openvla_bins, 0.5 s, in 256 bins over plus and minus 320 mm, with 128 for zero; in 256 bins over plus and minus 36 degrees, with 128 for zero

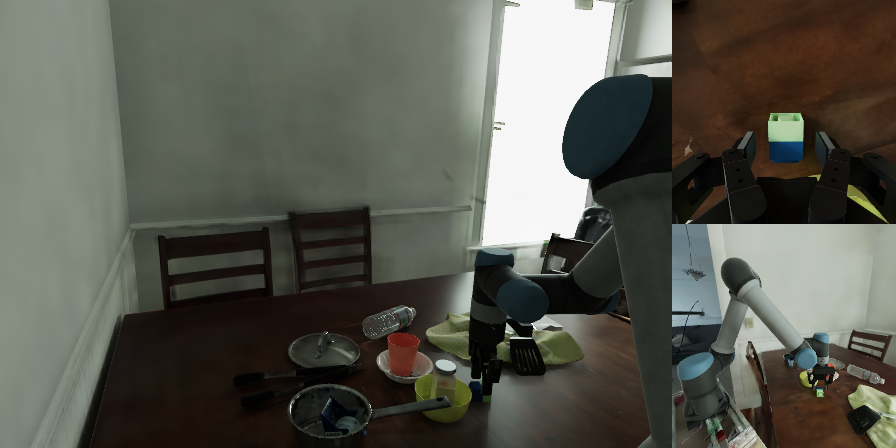R 326 351 955, -2 97 22, 4 22 -97, 54. Camera 593, 2 -97 -22

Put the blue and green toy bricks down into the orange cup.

128 128 128 128 128 128 0
